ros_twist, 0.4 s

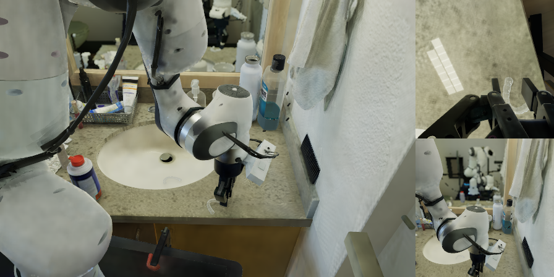R 356 -229 30, -2 0 -100, -98 18 2, 32. Camera -206 -287 714, 75 15 -64, 21 -98 1

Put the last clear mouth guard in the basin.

twist: {linear: {x: 0.001, y: 0.001, z: -0.025}, angular: {x: 0.00, y: 0.00, z: 0.00}}
gripper: {position: 0.032}
